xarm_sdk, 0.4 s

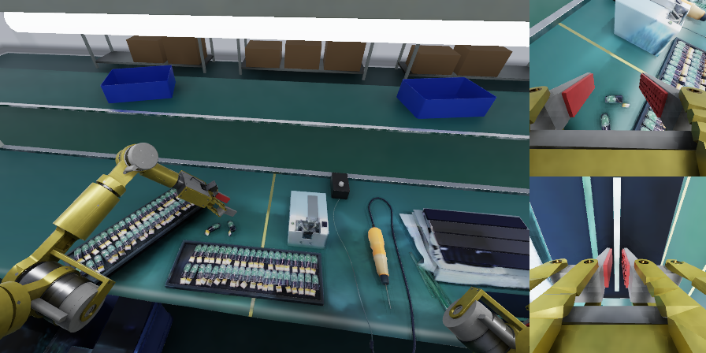R 262 -679 39, 1 0 -100, -99 11 -1, 14. L 625 125 119, 19 -63 -75, -92 -39 9, 63. Base. Camera 60 1 781, 73 0 -68, -1 -100 -1
right.set_servo_cartesian([262.3, -679.0, 39.1, -179.4, 0.1, -96.2])
right.set_gripper_position(140)
left.set_servo_cartesian([624.7, 124.7, 119.4, 173.0, -40.7, -62.3])
left.set_gripper_position(641)
base.move(0.0, 0.0, 0.0)

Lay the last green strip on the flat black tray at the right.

right.set_servo_cartesian([260.1, -676.2, 45.6, -179.7, 0.5, -96.5])
right.set_gripper_position(173)
left.set_servo_cartesian([624.7, 124.8, 119.2, 172.8, -40.7, -62.1])
left.set_gripper_position(664)
